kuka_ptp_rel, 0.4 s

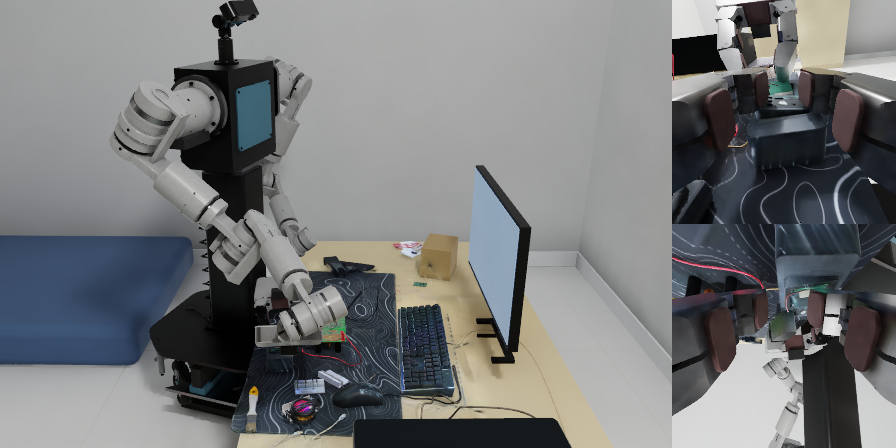R joints 142 -93 -15 -46 147 -125 -155, 301 -287 67, -36 75 -56, -91 -41 4, 51. L joints -65 -100 131 -74 -109 30 147, 249 -246 66, 37 -93 -9, -93 -36 -13, 44. Camera 940 -1678 962, -32 88 -34, 94 34 0

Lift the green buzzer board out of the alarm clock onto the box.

R: PTP_REL {A1 0.05, A2 0.28, A3 0.02, A4 0.32, A5 0.00, A6 0.04, A7 0.00}
R: GRIP(51.4)
L: GRIP(43.5)
